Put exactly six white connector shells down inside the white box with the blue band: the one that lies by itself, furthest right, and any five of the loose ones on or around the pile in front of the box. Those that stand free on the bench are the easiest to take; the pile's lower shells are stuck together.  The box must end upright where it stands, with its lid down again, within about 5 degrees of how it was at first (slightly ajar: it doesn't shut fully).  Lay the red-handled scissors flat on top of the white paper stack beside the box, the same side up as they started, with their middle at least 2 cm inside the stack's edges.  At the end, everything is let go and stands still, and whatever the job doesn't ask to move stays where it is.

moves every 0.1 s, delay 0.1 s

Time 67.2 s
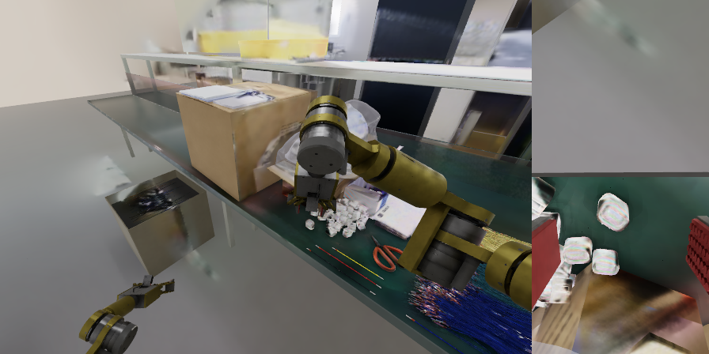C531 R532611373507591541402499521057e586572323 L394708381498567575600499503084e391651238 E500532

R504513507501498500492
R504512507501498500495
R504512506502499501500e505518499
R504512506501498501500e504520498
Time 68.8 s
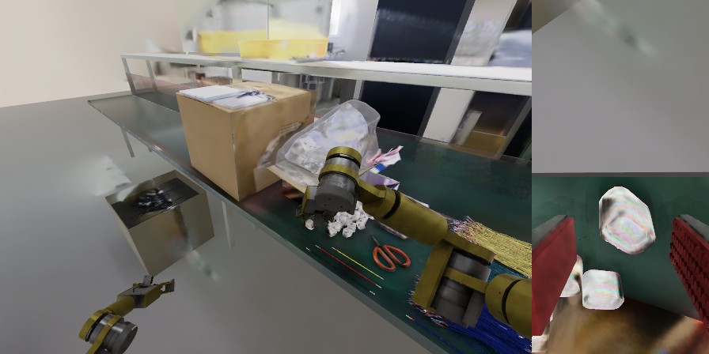C531 R536632384500588547401494511046e596595320 L394708381498567575600499503084e391651239 E500532

R500508504
R500504502500500500494
R500501500500500500494e498505498
R500500500500500500488
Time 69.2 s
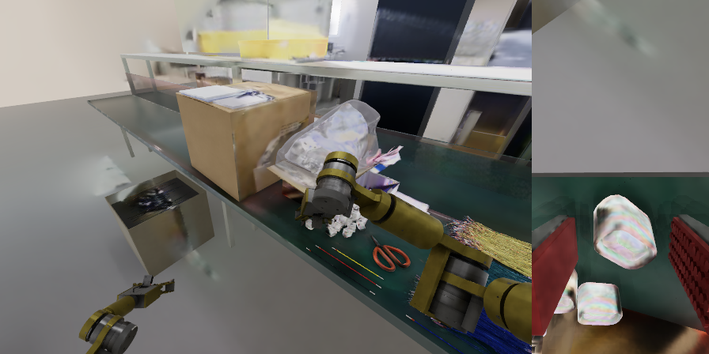C531 R536634386500588547401493511042e595597319 L394708381498567575600499503084e391651239 E500532

R499501500500500500488
R500500500500500500488
R500500500500500500488
R500500500500500500488
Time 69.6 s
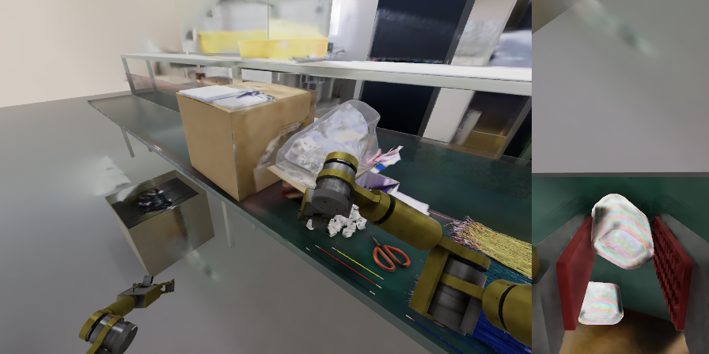C531 R536634386500588547401493511027e595598319 L394708381498567575600499503084e391651239 E500532

R500501500500500500494
R500501500500500500494
R500495497500500500494
R500489494500500500504
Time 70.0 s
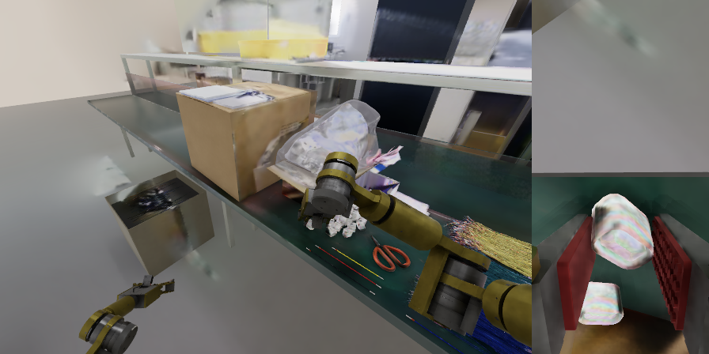C531 R536634386500588547401494512027e595597319 L394708381498567575600499503084e391651239 E500532

R500493496
R500493497501499500500
R502490494500498499500
R502494496
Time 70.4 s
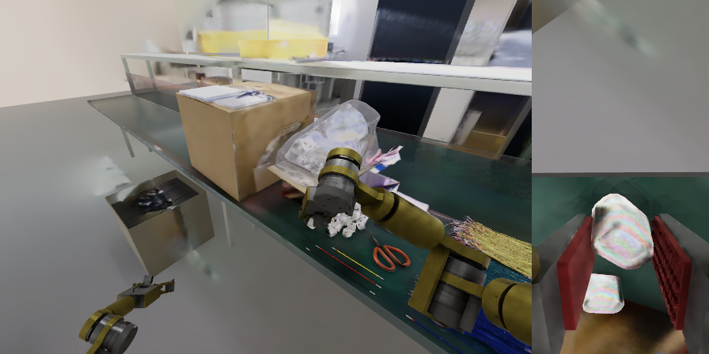C531 R537631383500588547401494510027e594596319 L394708381498567575600499503084e391651239 E500532

R502494497500493497500e500500500
R505491494500488494500e503498501
R503494496501493496500
R503494496501493496500
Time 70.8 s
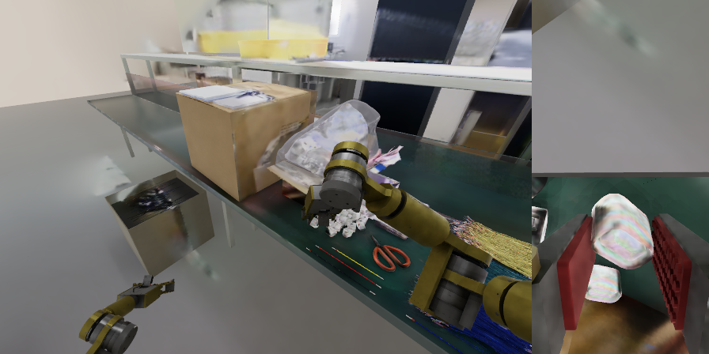C531 R538627381499588547400500500027e595595320 L394708381498567575600499503084e391651238 E500532

R505492493500489494500
R504495497500493496500
R505495497500493496500
R506492494500489494500e502498501
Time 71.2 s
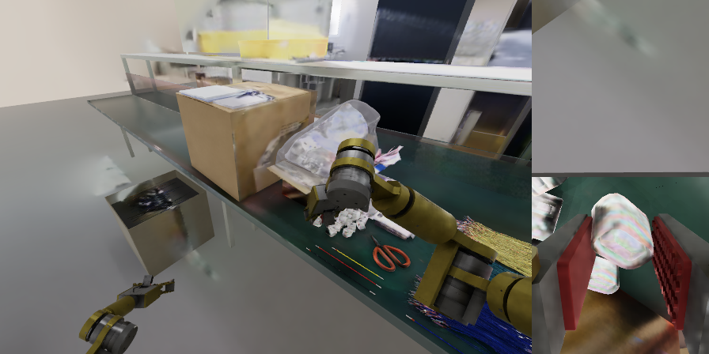C531 R540625379500588547401506487027e597593321 L394708381498567575600499503084e391651238 E500532

R504494497500493496500e498502499
R503495496500493496500
R505492493500489494500
R504494496500493497500
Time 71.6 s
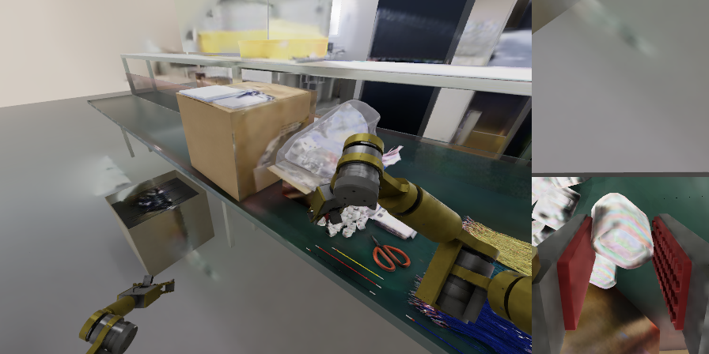C531 R542622377500588547405514473027e598592321 L394708381498567575600499503084e391651238 E500532

R504494497500493497500
R506492494500489494500
R504494497501493496500e498501500
R501498500e495505499
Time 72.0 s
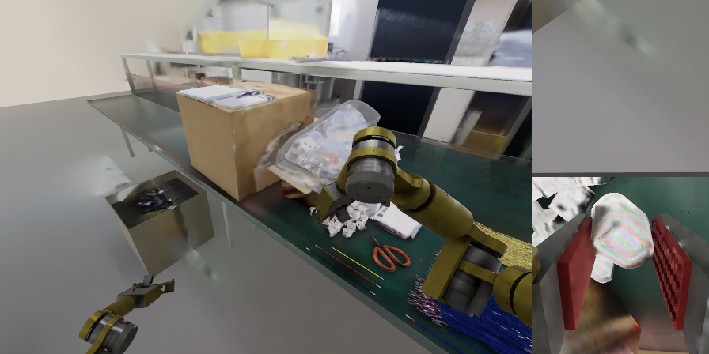C531 R544619375500588547410521461027e600590322 L394708381498567575600499503084e391651238 E500532

hold
hold
hold
R506502502498499500500e505500500
R521506507495497500500e521499500
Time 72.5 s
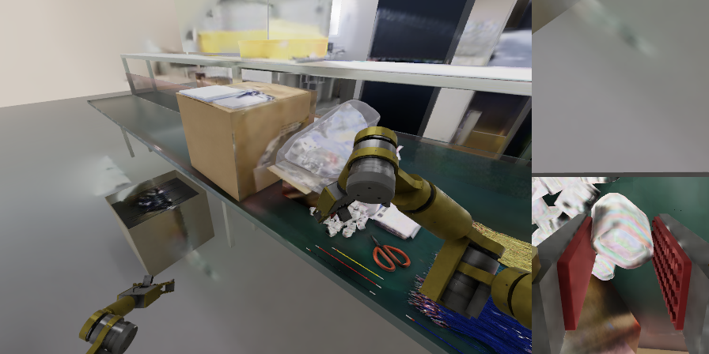C531 R545619375499589547411521459027e603590321 L394708381498567575600499504084e391651238 E500532

R539508512492495501500e540497498
R554505515491493504500e556494495
R561495516493491508500e566491489
R564483516497491511500e568488483
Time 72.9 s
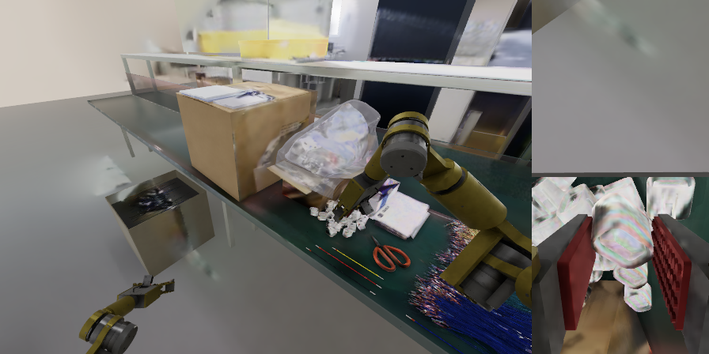C531 R561621380490593536416511447027e618589320 L394708381498567575600499503084e391651239 E500532

R562473514500492512500e564486478
R555466511504494511500e555485477
R542467508506496509500e541488479
R527479504504498505500e525492486
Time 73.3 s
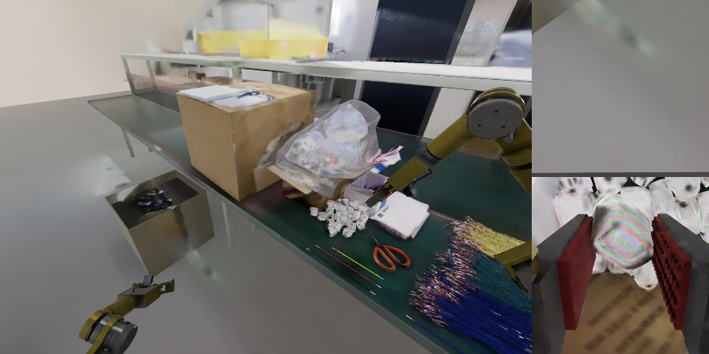C531 R584609385470589535422498437027e642583312 L394708381498567575600499503084e391651239 E500532

R512492502e509497494
R503499500
hold
hold
